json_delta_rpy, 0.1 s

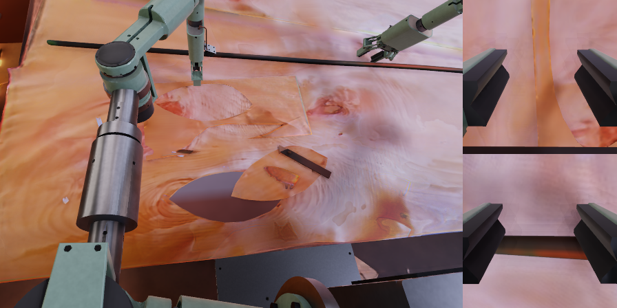R 729 -301 27, 32 27 -91, -17 -93 -33, 50. L 670 287 36, -1 2 -100, -100 2 1, 48. Camera 38 296 755, 43 -11 -89, -11 -99 6

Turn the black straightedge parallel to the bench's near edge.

{"right": {"position": {"x": -0.7, "y": 0.3, "z": 0.0}}, "left": {"grip": 0.66}}
